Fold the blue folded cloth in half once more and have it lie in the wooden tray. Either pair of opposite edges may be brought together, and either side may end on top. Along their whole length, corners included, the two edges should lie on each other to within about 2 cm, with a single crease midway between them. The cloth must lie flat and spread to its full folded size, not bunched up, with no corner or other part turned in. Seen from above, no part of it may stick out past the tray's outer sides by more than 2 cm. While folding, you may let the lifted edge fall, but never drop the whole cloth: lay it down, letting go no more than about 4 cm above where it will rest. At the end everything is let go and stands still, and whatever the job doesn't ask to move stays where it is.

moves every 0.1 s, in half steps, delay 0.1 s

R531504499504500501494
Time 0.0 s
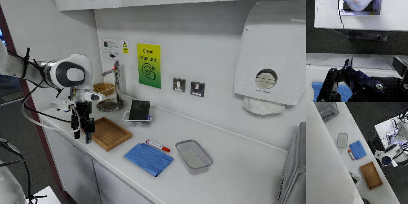C526 R428617398497593465423520561086e381516320

R559510499510500502494
R587514498514500502500
R582514495512500502500
R586514493512498502495
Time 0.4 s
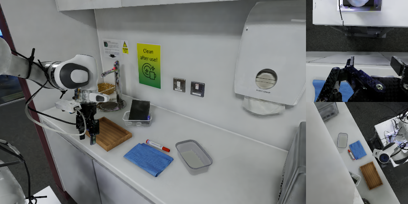C526 R436618398495595470424516563080e382515320

R590514496512498502495
R600516496514498502500
R584512495510498502500
R588512496512496502495
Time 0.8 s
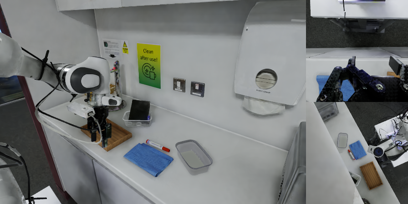C526 R448620397493597477424510565075e385515322

R593510501512496500495
R603510500514496500500
R587506500510498500500
R591508500510498502494
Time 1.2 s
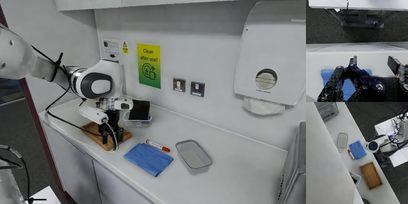C526 R459622397492598484424505565070e389514325

R597508501512496502494
R607510503514496502495
R589508502512498502500
R588510504512498504495
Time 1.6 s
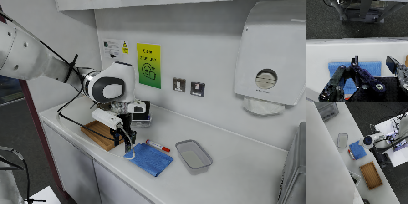C526 R471624396492599489424501565064e395514328

R590510508514498504495
R600510510517500505500
R584508509515500504500
R588510508515500504494
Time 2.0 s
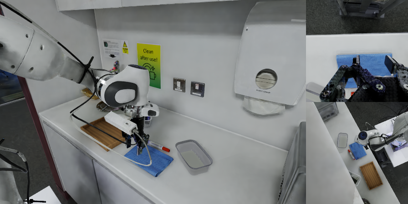C526 R483626395490599495424496565059e401514333

R592510509515498504494
R600510510517498505495
R588508508514498502500
R582508507514500502495
